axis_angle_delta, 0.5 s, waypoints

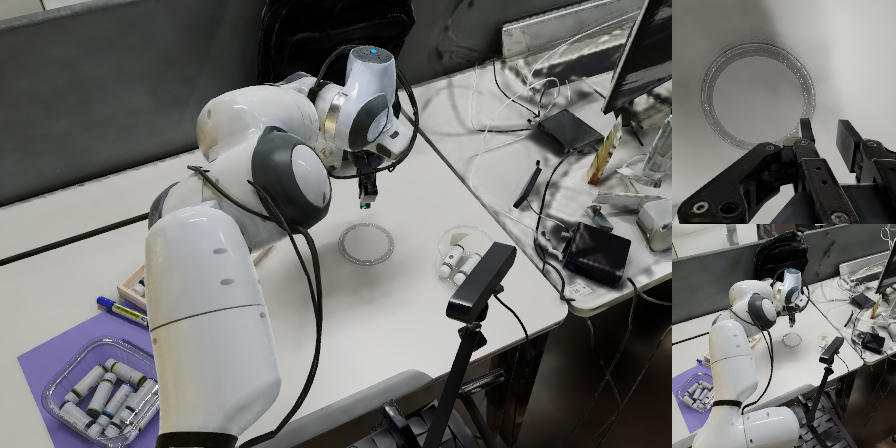R 594 -444 86, 0 1 -100, 94 -35 0, 20. Camera -171 6 1002, 59 -30 -75, -44 -90 0

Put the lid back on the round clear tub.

position: 0.1 0.2 -6.0; rotation: -0.74 -0.67 -0.09 0.5; gripper: 2.1
